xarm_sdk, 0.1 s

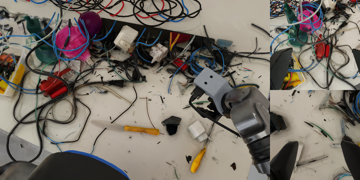R 306 -152 92, 17 33 -93, 92 -39 3, 58. L 162 342 238, 71 -40 -58, -48 -88 3, 82. Camera 91 -30 696, 29 10 -95, 33 -94 0
right.set_servo_cartesian([305.6, -151.9, 92.3, 178.0, -21.8, 67.5])
right.set_gripper_position(599)
left.set_servo_cartesian([161.6, 342.4, 237.7, 176.7, -54.4, -25.7])
left.set_gripper_position(850)

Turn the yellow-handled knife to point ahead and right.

right.set_servo_cartesian([301.1, -142.5, 92.4, 178.5, -20.5, 78.4])
right.set_gripper_position(610)
